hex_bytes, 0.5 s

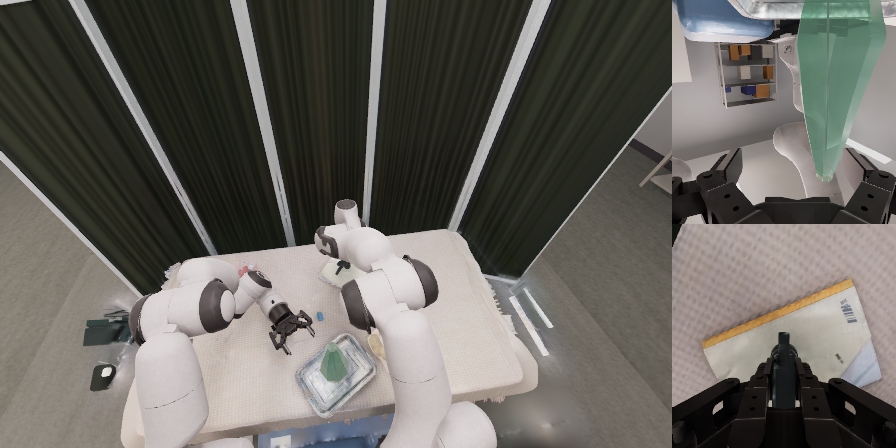R 13 1021 746, 1 100 0, 63 -1 -77, 17. L -147 945 356, 62 -10 -78, 78 0 63, 85. Camera 1107, -3 73 68, 100 4 0

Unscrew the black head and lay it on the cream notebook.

7FD7F88C6800800800FFD75E5176FB6DB80F815000
